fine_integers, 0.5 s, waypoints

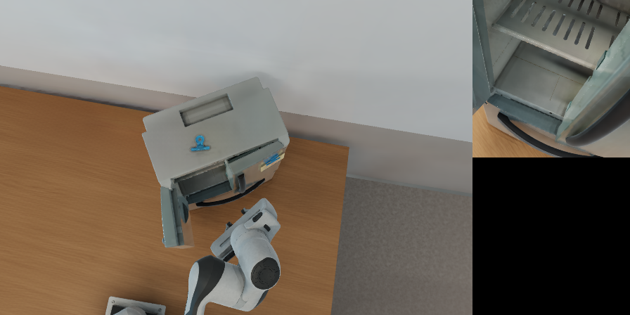R 422 -313 512, 45 31 -84, 78 -59 20, 44. Camera 317 -326 1740, 22 4 -97, 20 -98 0
42210,-31280,51156,-26079,-13822,-8667,4374

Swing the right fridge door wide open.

49225,-32741,46424,-25274,-8672,-11105,4375
